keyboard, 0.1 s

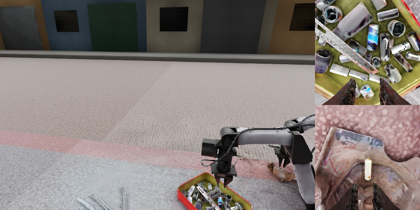R 726 705 899, 0 100 0, 90 0 -43, 18. L 287 626 663, 1 100 -1, 98 -1 -17, 27. Camera 1063, 0 35 94, 100 0 0

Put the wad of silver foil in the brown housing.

R> d14 r3 w16 q3 z42 L> x1
